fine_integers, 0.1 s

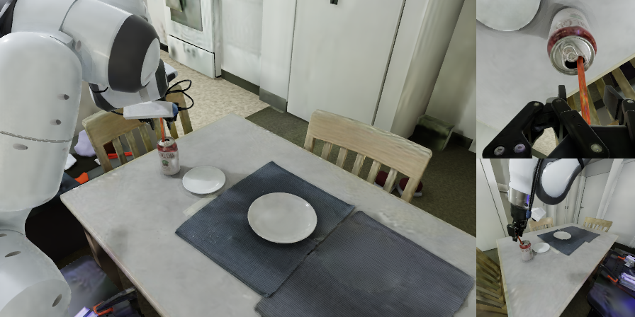R 545 450 163, 24 19 -95, -72 69 -4, 45. Camera 28 -430 783, 56 57 -60, 72 -70 0
54466,45041,16345,-11171,26116,1211,4461

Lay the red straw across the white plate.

54518,44979,16352,-11105,26091,1201,4536
